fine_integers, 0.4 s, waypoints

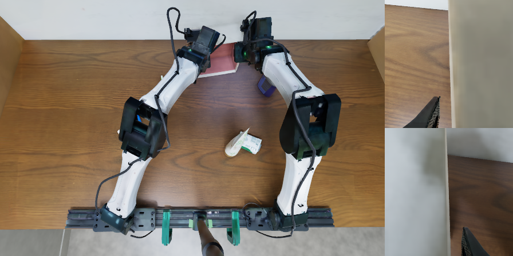R 604 -162 132, 68 9 -73, 13 -99 1, 24. L 576 24 121, 66 9 -74, 14 -99 0, 24. Camera 62 31 792, 32 0 -95, 0 -100 0
60356,-16228,13178,-28779,-1959,-11347,2387,57561,2424,12110,-28771,-1940,-11075,2401

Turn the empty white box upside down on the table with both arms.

60360,-16247,13120,-28779,-1959,-11347,34,57543,2419,12100,-28706,-1885,-11059,67
